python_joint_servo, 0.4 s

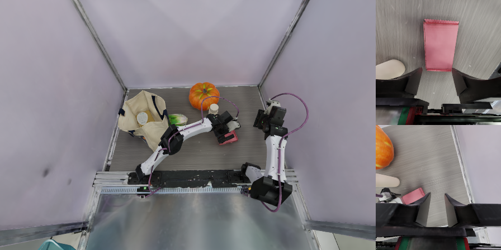R joints -20 56 54 -39 -4 -2, 268 -390 200, 74 -19 -65, -26 -97 -1, 39. L joints -60 139 123 -46 7 12, 258 -184 50, 11 -46 -88, -97 -26 1, 86. Camera -170 16 951, 50 2 -87, -1 -100 -3
right.servo_j([-0.343, 0.969, 0.943, -0.681, -0.068, -0.040])
right.gripper.move(0.039)
left.servo_j([-1.055, 2.420, 2.146, -0.811, 0.124, 0.218])
left.gripper.move(0.086)

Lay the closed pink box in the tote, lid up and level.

right.gripper.move(0.040)
left.servo_j([-1.064, 2.437, 2.181, -0.760, 0.151, 0.235])
left.gripper.move(0.088)
